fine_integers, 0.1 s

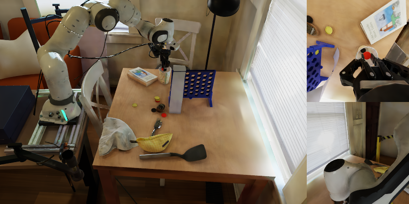R 578 385 120, -4 2 -100, -27 96 3, 31. Camera 457 -1002 1009, 2 76 -65, 100 -4 0
57810,38467,11973,4266,-30793,-393,3095

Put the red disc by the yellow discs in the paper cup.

58486,38866,10270,4063,-31146,-12,1221
